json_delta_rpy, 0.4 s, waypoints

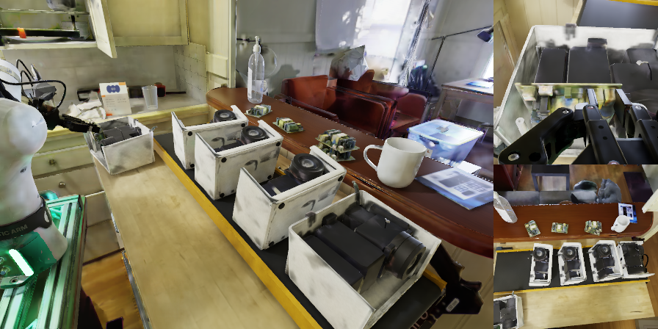R 127 384 140, 81 35 -47, 41 -91 2, 24. Camera 313 -607 496, 32 81 -49, 94 -35 3

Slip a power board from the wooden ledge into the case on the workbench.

{"arm": {"position": {"x": 4.5, "y": 7.2, "z": -49.9}, "rotation": {"roll": 0.2, "pitch": -0.4, "yaw": -0.7}, "grip": 0.00}}
